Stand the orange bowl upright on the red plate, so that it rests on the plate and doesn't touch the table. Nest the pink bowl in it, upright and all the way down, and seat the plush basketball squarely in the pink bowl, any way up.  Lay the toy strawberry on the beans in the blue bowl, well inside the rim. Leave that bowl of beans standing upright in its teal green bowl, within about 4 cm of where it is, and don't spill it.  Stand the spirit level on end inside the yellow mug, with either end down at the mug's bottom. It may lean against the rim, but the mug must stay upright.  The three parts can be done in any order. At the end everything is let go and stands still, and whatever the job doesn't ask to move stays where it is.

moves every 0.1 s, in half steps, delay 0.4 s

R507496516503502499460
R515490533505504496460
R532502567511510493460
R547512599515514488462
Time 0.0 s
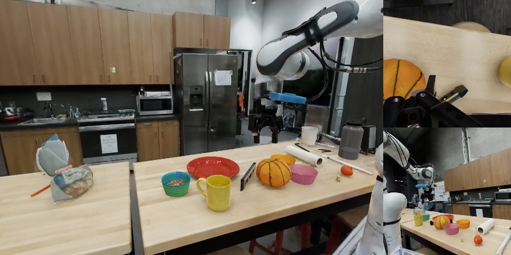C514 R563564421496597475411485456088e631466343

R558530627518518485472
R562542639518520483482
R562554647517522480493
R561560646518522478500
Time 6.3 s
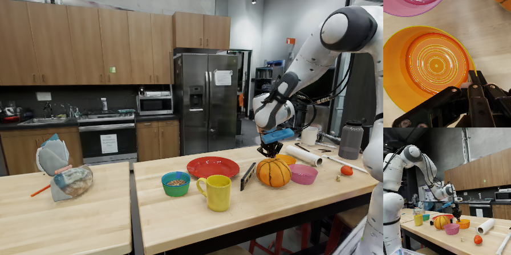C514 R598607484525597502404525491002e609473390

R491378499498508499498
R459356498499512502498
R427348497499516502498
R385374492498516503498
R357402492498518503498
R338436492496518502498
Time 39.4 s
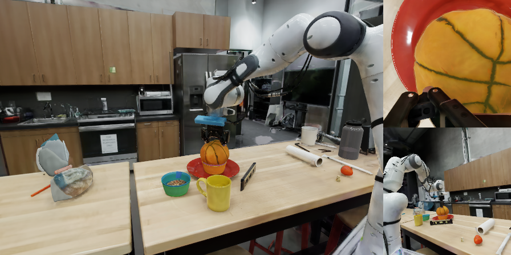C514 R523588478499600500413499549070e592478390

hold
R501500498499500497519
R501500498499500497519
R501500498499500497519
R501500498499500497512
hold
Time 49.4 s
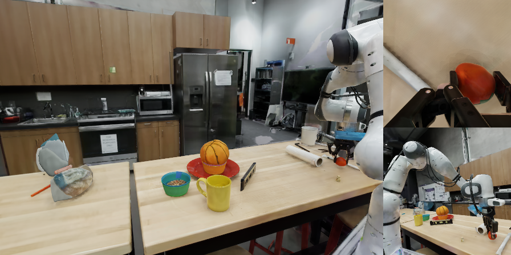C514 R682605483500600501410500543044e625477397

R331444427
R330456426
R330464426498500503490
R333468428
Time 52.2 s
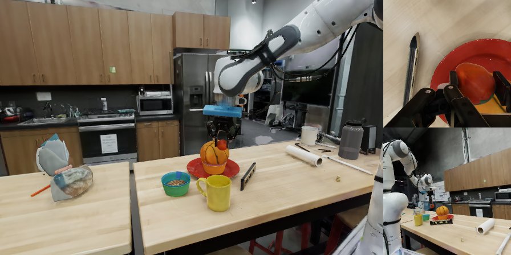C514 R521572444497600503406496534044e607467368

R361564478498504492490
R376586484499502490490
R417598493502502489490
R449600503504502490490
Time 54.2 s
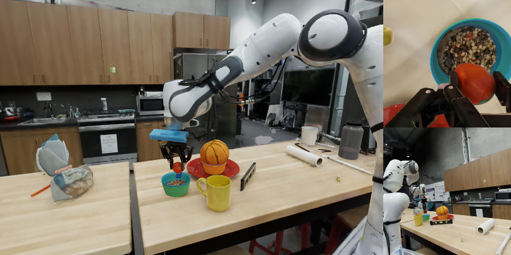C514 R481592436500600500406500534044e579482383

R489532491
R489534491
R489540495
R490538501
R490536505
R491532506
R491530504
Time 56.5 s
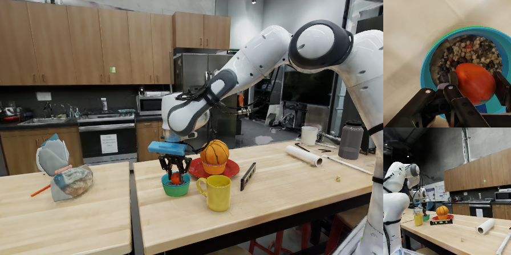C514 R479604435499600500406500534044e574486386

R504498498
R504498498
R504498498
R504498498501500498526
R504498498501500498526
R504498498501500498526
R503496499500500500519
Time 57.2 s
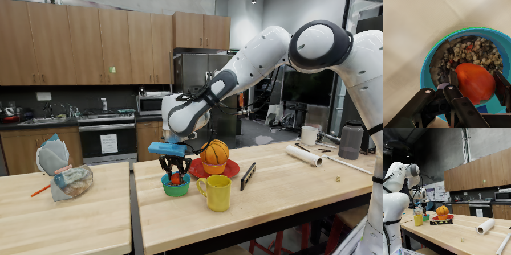C514 R479604435499600500406499534044e574486386

R502494501500500500509
R501494503
R499496502
hold
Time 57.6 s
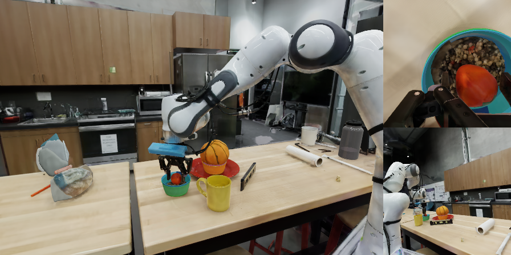C514 R479604434500600500406500534070e574486385

hold
hold
hold
R500478500
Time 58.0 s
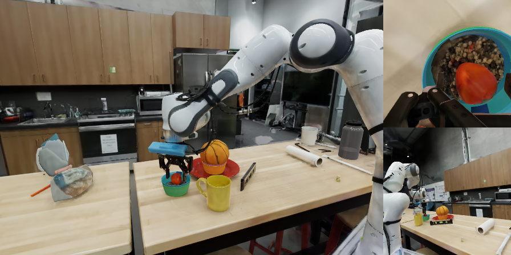C514 R479604435500600500406500534070e575486385

R500456500
R501412498494502501500
R501376498492502502500
R509346501482504506500
R520332503475506510500
R551346513468506513500
R581366522467504515500
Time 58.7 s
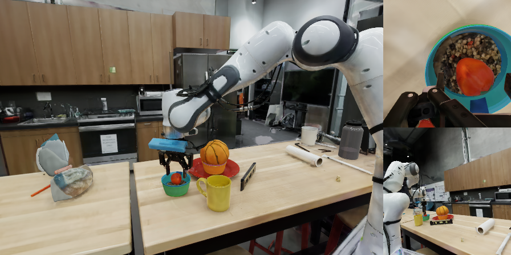C514 R480596435500600500406500535070e578483383

R610404531464504516500
R630436533466504517500
R647468532466504517500
R653488531468504518500
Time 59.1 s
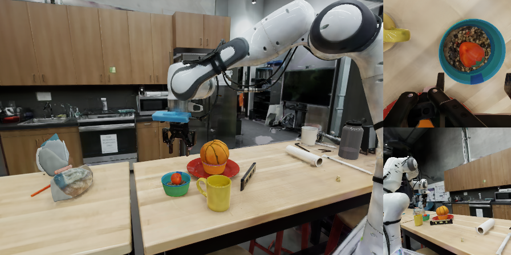C514 R486572437496599490408500540070e587477381

R655498527468504518500
R652502528469504521500
R649506529470504522500
R646508529470504522500
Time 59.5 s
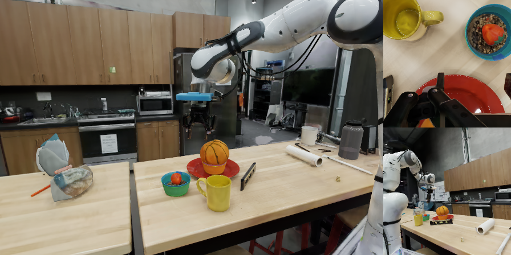C514 R508564445489596475410501544070e598472379

R641520531470504522500
R635532532472504523500
R619560531471506524500
R607586533471506524500
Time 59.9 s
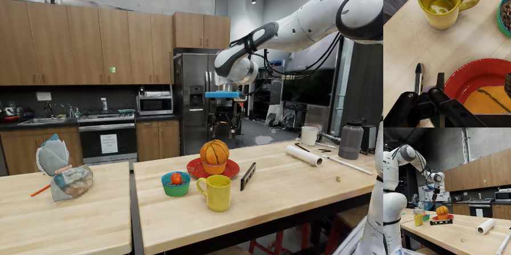C514 R533565451482590461412502547070e606470380

R572618528472506523500
R545640526472506523500
R512632519476504520500
R494618517480502518500
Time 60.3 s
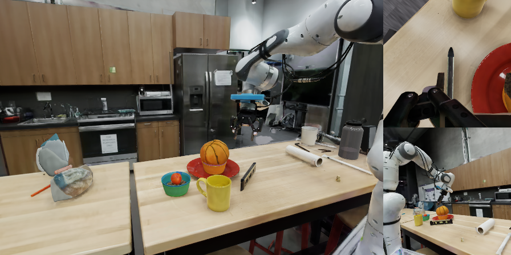C514 R556572455472582450414502551070e609471384

R483576520489502514500
R480538528498500511500
R480510532502500508500
R483498532505500508500
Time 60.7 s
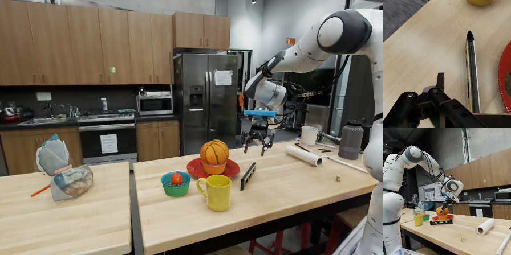C514 R564591455465572440415503553070e608476395

R482496529505500508500
R484498526502500508500
R487502520501500506500
R492506514
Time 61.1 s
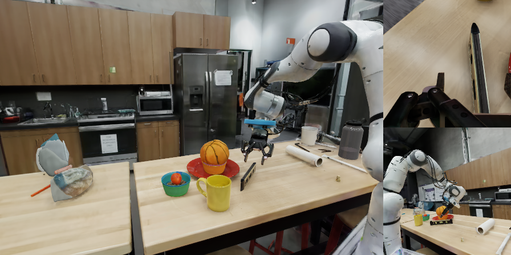C514 R563596455464570438415503553070e606479400

R496506507
R497504501
hold
hold
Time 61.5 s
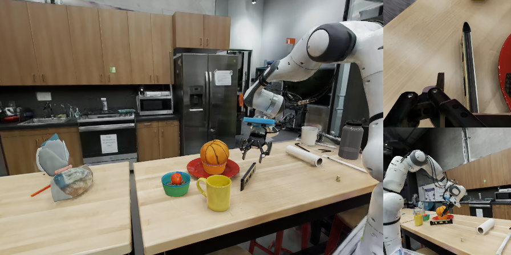C514 R562595458462570440415500553070e606480401

R502494497
R502494497
R502496497
R502496497
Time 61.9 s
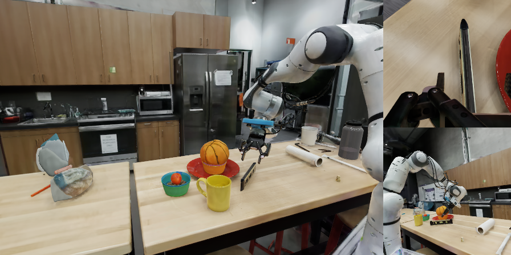C514 R561596458462570440415500553070e606481402

R501498498
R501498498
hold
hold
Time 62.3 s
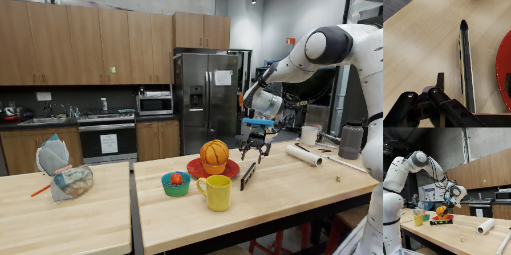C514 R561596458462570439415500553070e606481402

R498520492500498500478
R494540487500498500478
R495544485500496500481
R493556484500498500492
R493558489
R494556491
R494550491
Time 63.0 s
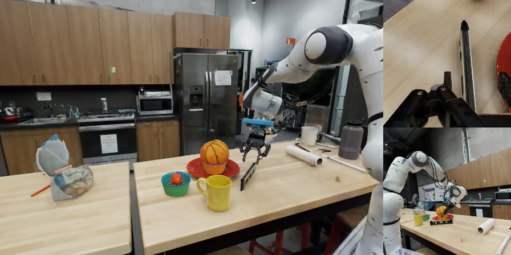C514 R561597457462569438415500552048e606482403

R494544494
R494540494
R494538494
R494536494
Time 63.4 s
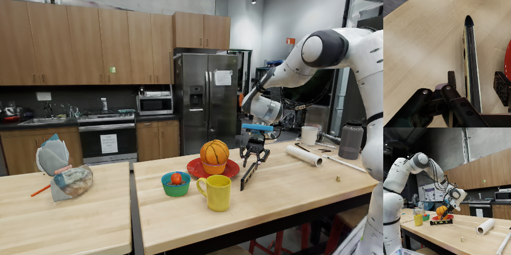C514 R560603456463568437414501552049e605483404

R494536494
R494532494
R495526497
R497522498
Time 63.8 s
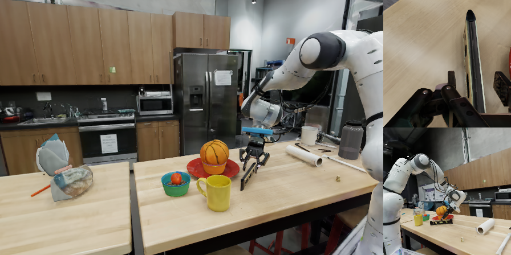C514 R560606455462568437414500552049e604484406

R497518498
R497518498
R497518498
R497516498
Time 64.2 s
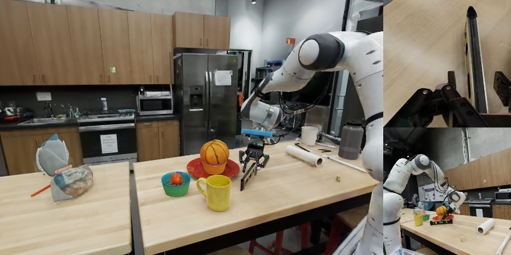C514 R560608454462568437414500552049e604485406

R499512497
R501506498
hold
hold
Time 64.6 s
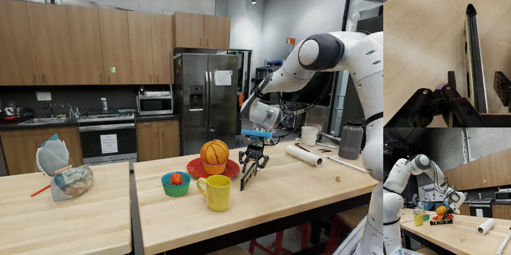C514 R559609454462569438415500552049e604485406

R502498504
R503498502
R502498501
hold
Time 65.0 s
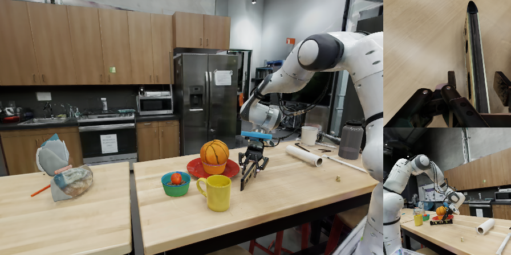C514 R559610454462569438415500552049e603485406

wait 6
R500498500500500500460
R500498500500500500460
R500498500500500500460
R500498500500500500465
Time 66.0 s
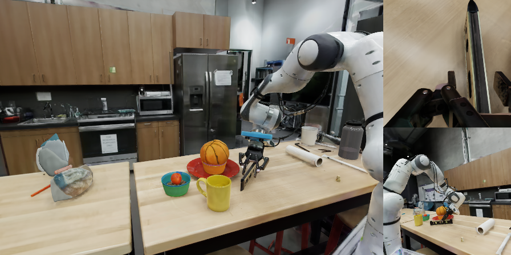C514 R559610454462569439415500552049e603485406

R500498500500500500475
R500498500500500500485
R500498500500500500485
R500476500503498499485
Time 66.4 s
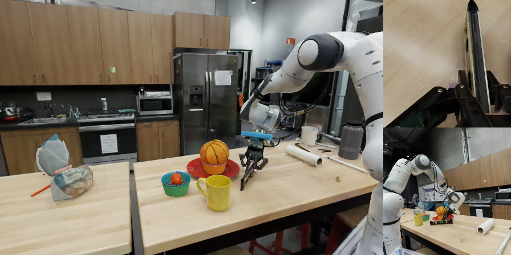C514 R559610454462569439415500552016e603485406

R500452500
R498408499515498491490
R500370496528496482490
R495340478540496473490
R486324461549496467490
R474328439554496465490
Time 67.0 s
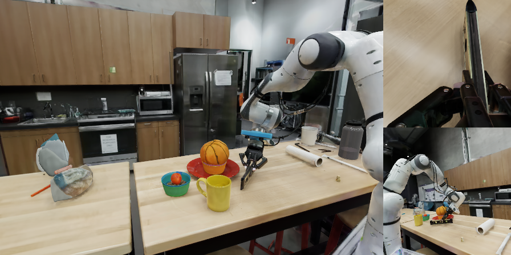C514 R558607455462571440414498552015e604482402

R465340424556498466490
R454360411558498467490
R447376406559498468490
R442388403559498468490
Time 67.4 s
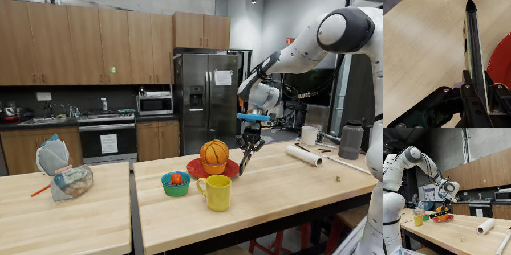C514 R555583455474585454412499548015e609472385

R437394405561498470490
R433400407561498470490
R428402411562498472490
R420422408562500472490
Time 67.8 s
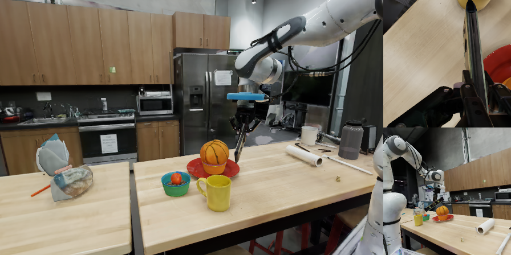C514 R545561442489597478410500544015e617465361

R415438405562500472490
R429504425559500473490
R443562448556498474490
R467594482547498477490
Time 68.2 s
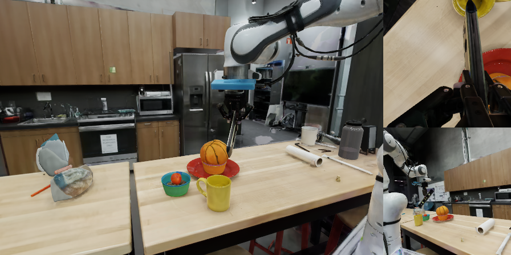C514 R532546426502600507409499541015e622465347

R481608505539498482490
R487578518525498490490
R489542521517500496490
R487512520510500499490
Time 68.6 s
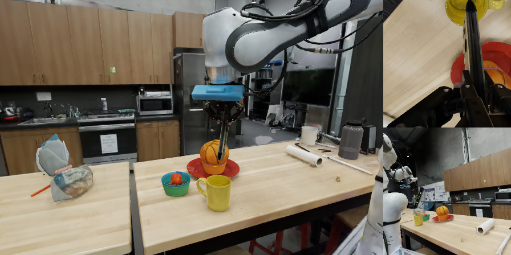C514 R523549413515593535408500540015e621465342

R487498518509500501490
R487494513506498501490
R486494510506498501490
R488496509
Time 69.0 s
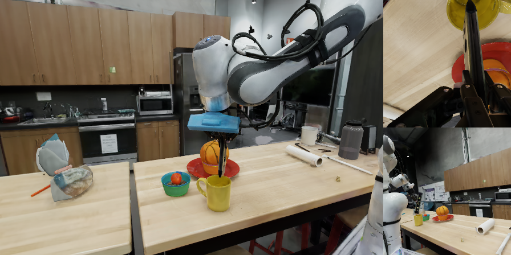C514 R523559413520589542408502540015e617465344

R490496505
R492498505
R494500501
R496502502
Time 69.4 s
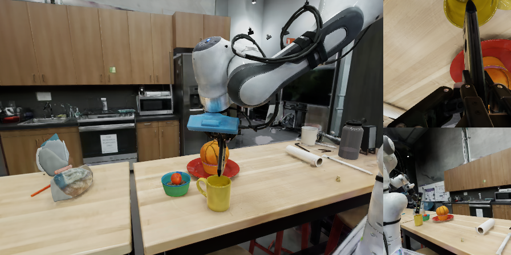C514 R523559414519588544408500540015e617465344

R497502501
hold
hold
hold
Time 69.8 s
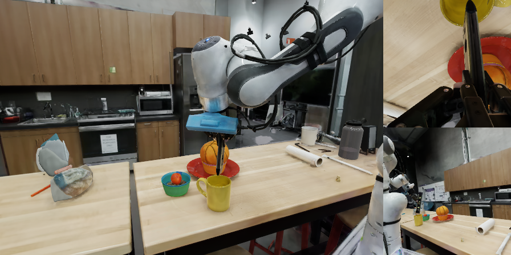C514 R522558415519587545408499539015e616465344

hold
hold
hold
R502528497
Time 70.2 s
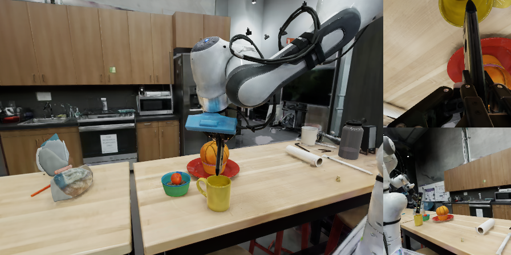C514 R521559415519587545408500539015e616465344

R500556496
R500584493
R502600492
R505598491
R506572494
R506558494
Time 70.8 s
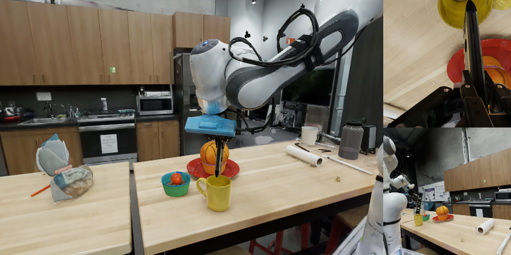C514 R521563415519587545408500540015e614465346

R505548496
R506544494
R506540494
R508536495
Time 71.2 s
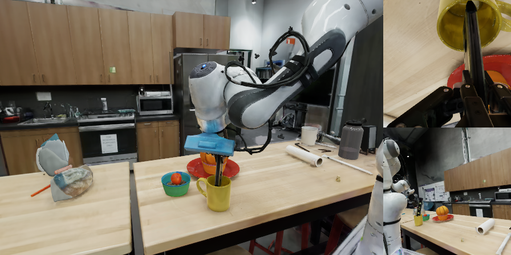C514 R521575414520587544408500540015e610465351

R508532495
R508530495
R508528495
R508528495
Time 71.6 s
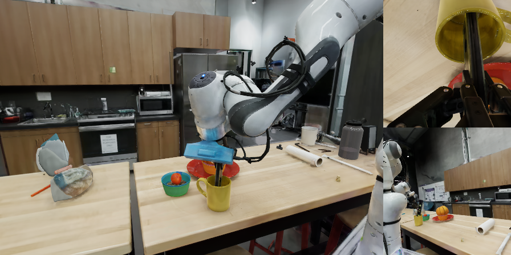C514 R520580413520587545408500540015e608465354

R509524496
R509518496
R509512496
R509508496
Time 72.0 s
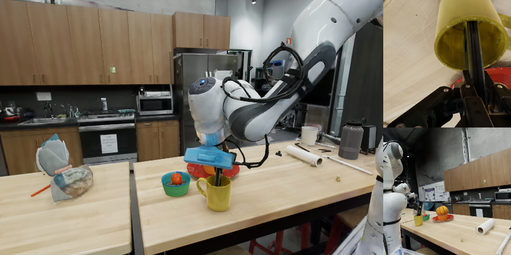C514 R520583413519587545408500540015e606466355

R509508496
R508506498
R508502498
R507498500
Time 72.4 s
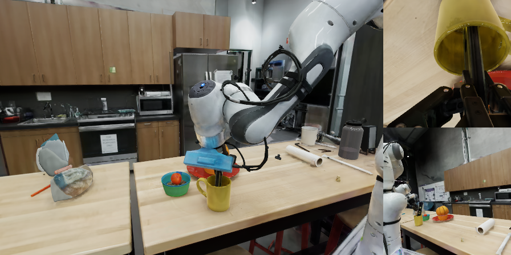C514 R520585413519588544408500540015e606466356

R504496500
R504496500
R503496499
R502496501
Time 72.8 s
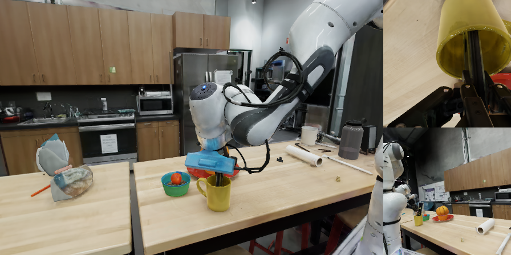C514 R521586413519588544408500540015e606466356

hold
hold
hold
hold
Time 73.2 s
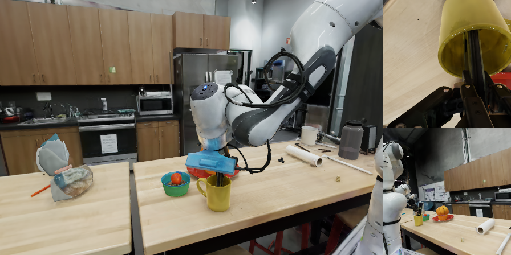C514 R521586413519587545408500539015e606466356

hold
R498500499500500500531
R498500499500500500531
R498500499500500500531
R498500499500500500521
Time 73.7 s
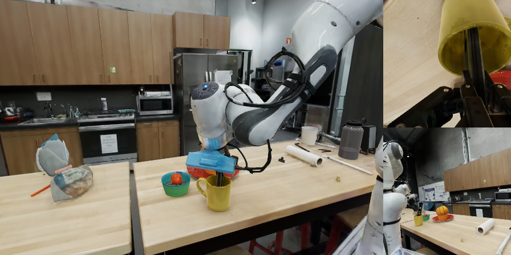C514 R521585413519587545408500540015e606466355

R498502499500500500511
hold
hold
hold
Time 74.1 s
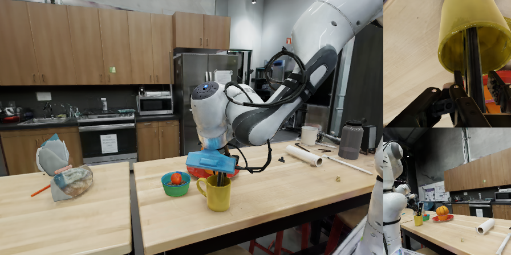C514 R521585413519587545408499539045e606466355

R493472484
R486444470
R479406450
R476376436
R483398447
R493432463
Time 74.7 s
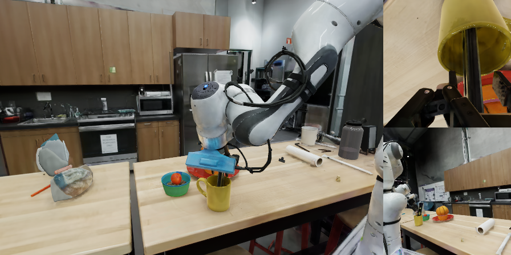C514 R520584412518587546408498539046e608466353

R503470480494498494500
R508494491493500493500
R507502493493500493500
R504502493491500495500
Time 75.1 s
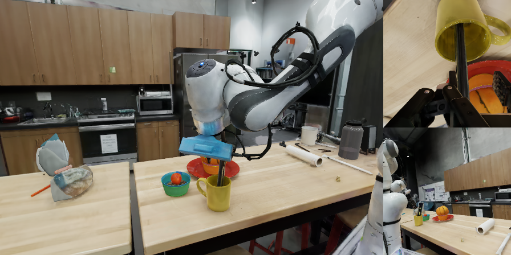C514 R516569405517586548408496540046e611465348

R501500494493500496500
R499498497495500497500
hold
R496500500
